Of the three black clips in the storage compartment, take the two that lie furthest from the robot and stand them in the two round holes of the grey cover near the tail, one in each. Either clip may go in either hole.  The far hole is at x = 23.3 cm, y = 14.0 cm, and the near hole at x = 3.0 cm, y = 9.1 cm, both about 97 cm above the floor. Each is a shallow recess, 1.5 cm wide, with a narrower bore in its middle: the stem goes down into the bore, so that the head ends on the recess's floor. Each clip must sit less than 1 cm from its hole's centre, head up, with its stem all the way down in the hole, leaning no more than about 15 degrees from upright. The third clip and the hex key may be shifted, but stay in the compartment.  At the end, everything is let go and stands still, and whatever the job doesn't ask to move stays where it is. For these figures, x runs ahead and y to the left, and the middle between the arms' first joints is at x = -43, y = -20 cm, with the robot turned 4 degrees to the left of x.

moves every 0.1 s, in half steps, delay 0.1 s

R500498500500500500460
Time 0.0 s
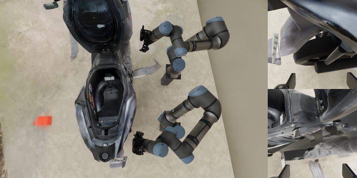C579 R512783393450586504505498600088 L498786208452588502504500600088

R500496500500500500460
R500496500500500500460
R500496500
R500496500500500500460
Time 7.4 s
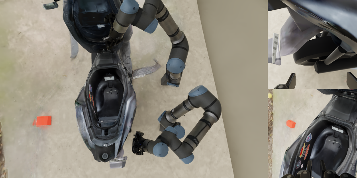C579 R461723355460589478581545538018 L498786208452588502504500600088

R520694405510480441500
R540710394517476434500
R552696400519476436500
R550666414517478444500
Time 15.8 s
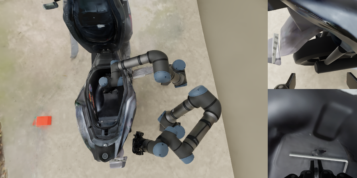C579 R442876314505599490590499543009 L498786208452588502504500600088

R496490501
R496492501
R498494500
hold
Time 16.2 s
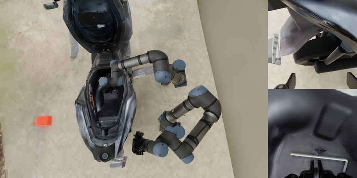C579 R442875314505599490590500543009 L498786208452588502504500600088

hold
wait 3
R495492493498496502492
R481464471490488510492
R459418440475474521492
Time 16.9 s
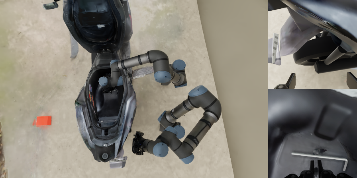C579 R441874314505599490590500543009 L498786208452588502504500600088

R438358401461456535492
R424296367450440549492
R438324387457448542492
R439280371452438553492
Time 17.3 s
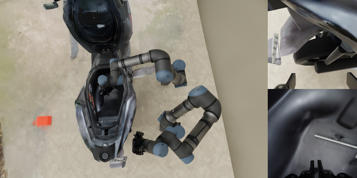C579 R435860304495597476582518555009 L498786208452588502504500600087

R447236359449428566492
R460280385459442554492
R472238375457432566492
R484304409468450550492
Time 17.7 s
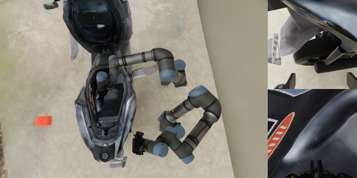C579 R428833289483587454558546567009 L498786208452588502504500600087

R497264399466442563492
R512238396463438569492
R514286416471450558492
R527276420472450562492
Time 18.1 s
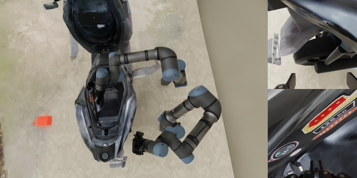C579 R427805277476574437527567569009 L498786208452588502504500600087

R533298431475456557492
R531332446480462548492
R524380461485474533492
R516426477491484520492
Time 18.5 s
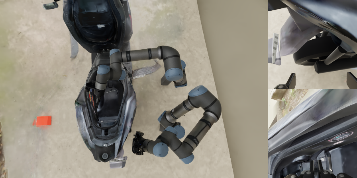C579 R430781268473561425497577564009 L498786208452588502504500600087

R510460486496492511492
R505480493499496506492
R503490495
R502496498
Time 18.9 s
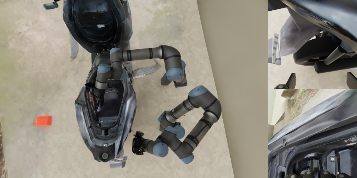C579 R432774266473557422489578561009 L498786208452588502504500600087

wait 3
R498504502
R498504502
R498504502
hold
hold
R495500495499496504492
R482492479497488519492
R466480455495476541492
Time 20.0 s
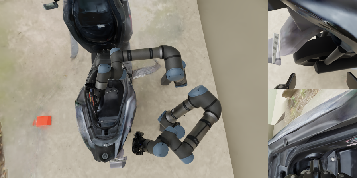C579 R432774266473557422487578561009 L498786208452588502504500600087

R449464430494464568492
R442454402494452592492
R443448384494442615492
R454448374494438629492
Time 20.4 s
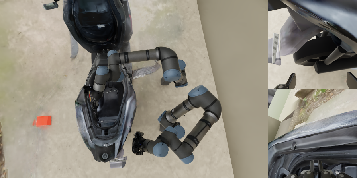C579 R427770259470548417461573556009 L498786208452588502504500600087

R470454371493436637492
R487464376493440637492
R503476388494446627492
R514486404495454611492
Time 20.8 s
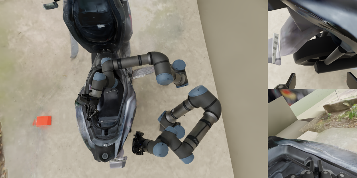C579 R422765244472529409417540539009 L498786208452588502504500600087

R518494428496466584492
R514498453497478555492
R511500472498488533492
R505500485499494518492
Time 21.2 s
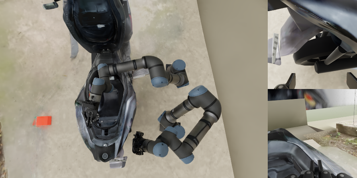C579 R423764235477518404403505524009 L498786208452588502504500600087

R505500491499496508492
R503500495
hold
hold
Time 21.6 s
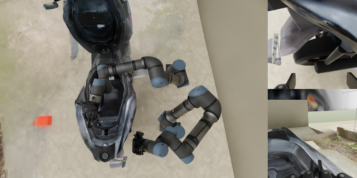C579 R423764234478516404403500522009 L498786208452588502504500600087

hold
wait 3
R498510500
R498526500
R498536500
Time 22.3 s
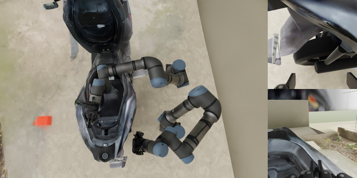C579 R424764233479516404402500522009 L498786208452588502504500600087

R498534500
R500526500
R500516500
R500508500
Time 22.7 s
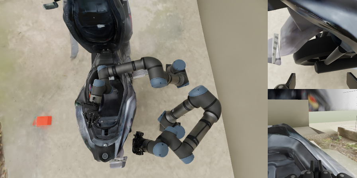C579 R423767233479516404402500522009 L498786208452588502504500600087

R500506500
hold
hold
hold
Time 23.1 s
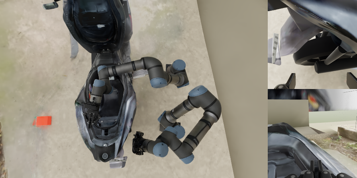C579 R424768233479516404402500522009 L498786208452588502504500600087

hold
hold
hold
R498498500500500500514
R500498500500500500505
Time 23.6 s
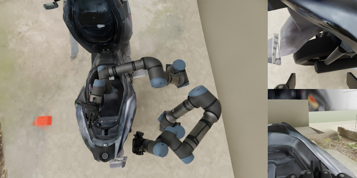C579 R424768233479516404402500522009 L498786208452588502504500600087

R500498500500500500505
R500498500500500500505
R500498500500500500495
R500498500
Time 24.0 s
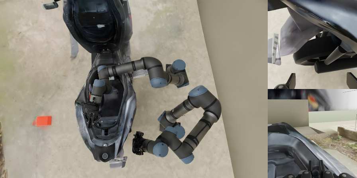C579 R423768233479516404402500522014 L498786208452588502504500600087

R500490500
R500482500
R499472506500500502505
R500466510500500502505
R500470510500500502505
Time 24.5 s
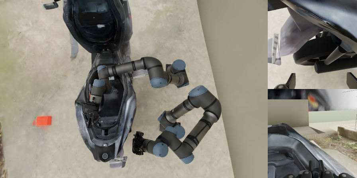C579 R423767233479517404402500522014 L498786208452588502504500600087

R502474510498500502505
R503480508
R503486506
R503490504
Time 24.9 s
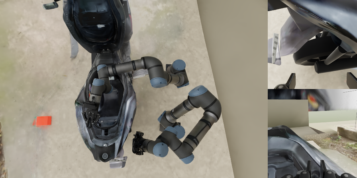C579 R423765234478516404402500522019 L498786208452588502504500600087

R502490502
R502492502
R502494502
R502496500
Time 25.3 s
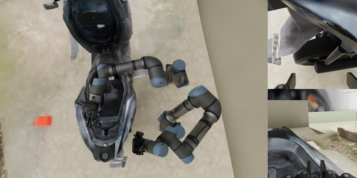C579 R423764235478516404402500522019 L498786208452588502504500600087

hold
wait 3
R501500508503504493500
R509494529507512483500
R525490561512524463500
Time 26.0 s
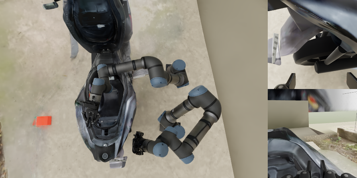C579 R424763235478516404402500522019 L498786208452588502504500600087

R552496601519538444500
R591514636526548428500
R634542665532556415500
R676576683535560411500
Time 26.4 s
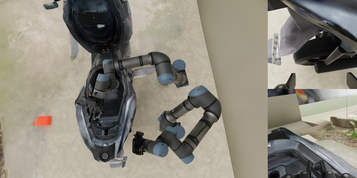C579 R429762245470528409408517536019 L498786208452588502504500600087

R649572645528546430500
R664592638527542434500
R659596623525536445500
R637588600520530454500
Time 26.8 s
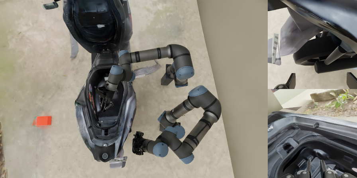C579 R447770264464549421427538557019 L498786208452588502504500600087

R602566572515520467500
R564544544511514480500
R535526524506506489500
R517516513503504493500
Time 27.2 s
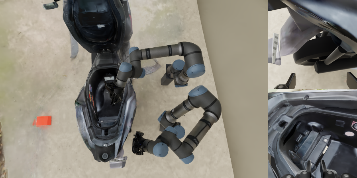C579 R461778273465560428439544566019 L498786208452588502504500600087

R507510507
R503506504
R500504502
hold
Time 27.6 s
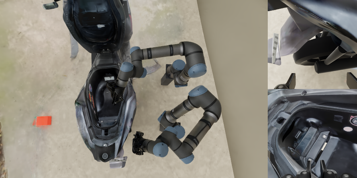C579 R463779274465562429441544567019 L498786208452588502504500600087

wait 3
R483526509506500499500
R445596534519504491500
R398700577539508479500
R405686571537508481500
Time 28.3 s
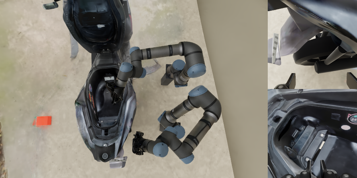C579 R460783276466564431442543569019 L498786208452588502504500600087

R385772611554508470500
R416714590543506476500
R411790629559502465500
R437726602546500472500
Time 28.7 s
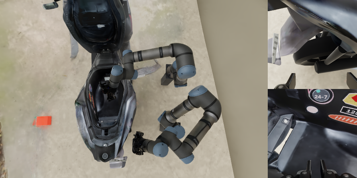C579 R448811287471579446449535579019 L498786208452588502504500600087

R443790640558496461500
R462722610544496470500
R475760634552492462500
R485694602540492473500
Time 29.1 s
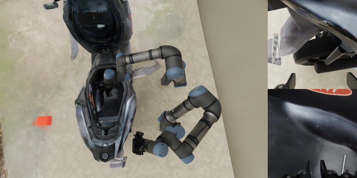C579 R440842302483592465453524585019 L498786208452588502504500600087

R495704612541490468500
R503670597536490473500
R504626572525492479500
R504582546516494487500
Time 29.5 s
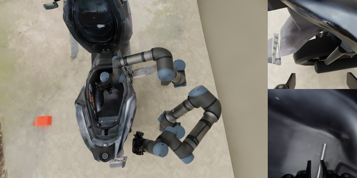C579 R439866315496598481452515586019 L498786208452588502504500600087

R502544526509496492500
R500522512
R499510506
R498504502
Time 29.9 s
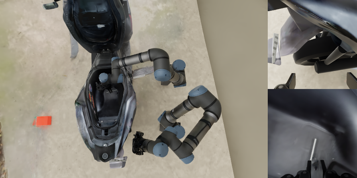C579 R440873319501599486451513586019 L498786208452588502504500600087

hold
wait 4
R502510498
R501528496
R503538493
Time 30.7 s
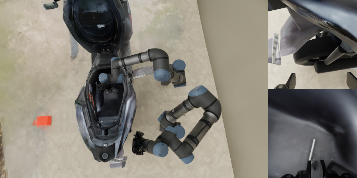C579 R439874319501599486451513586019 L498786208452588502504500600087

R505536493
R503526495
R504516497
R504508497
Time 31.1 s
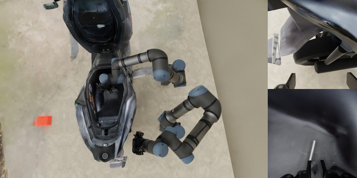C579 R439878319501599486451512586019 L498786208452588502504500600087

R502506498
R502504498
hold
hold
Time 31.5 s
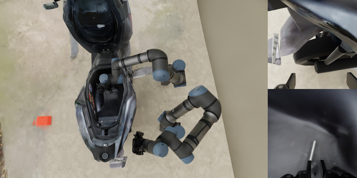C579 R440878319501599486451513586019 L498786208452588502504500600087

hold
hold
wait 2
R500498500500500500481
R500500500500500500481
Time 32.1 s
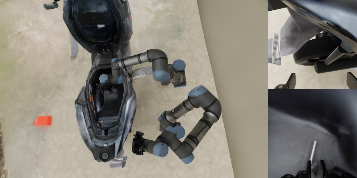C579 R440879318501599486451513586019 L498786208452588502504500600087

R500498500500500500481
hold
R500500502500500500492
R500500502500500500492
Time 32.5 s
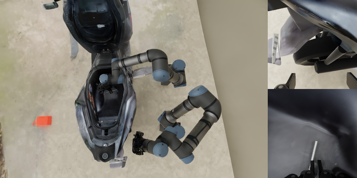C579 R440879318501599486451513586009 L498786208452588502504500600087

R500500502500500500492
hold
R500492502
R499476504
R499470504
R499470504
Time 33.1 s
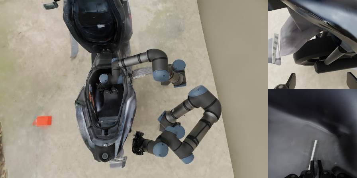C579 R440878319502599486451513586009 L498786208452588502504500600087

R496476503
R498484502
R498490500
R498492500
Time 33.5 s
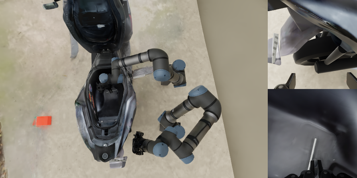C579 R440876319502599486451513586009 L498786208452588502504500600087

R498494498
R498496498
R498498498
R498498500
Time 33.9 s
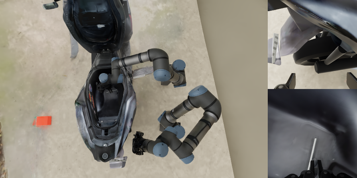C579 R440875319501599486451513586009 L498786208452588502504500600087

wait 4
R501496494498500500492
R505480481490494502492
R509454458480486503492
R516420430467476506492
R524384404453468510492
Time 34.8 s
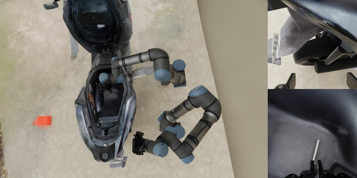C579 R440872317501598482449515584009 L498786208452588502504500600087

R534346382442458514492
R541308365431452522492
R550272353422448530492
R541314385437458525492
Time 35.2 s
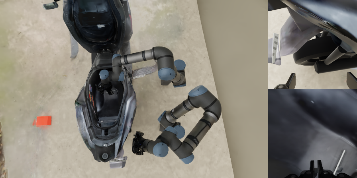C579 R443855304500592461435530570009 L498786208452588502504500600087

R547292386434458530492
R556268389429458537492
R546312413444468530492
R554282412437466537492
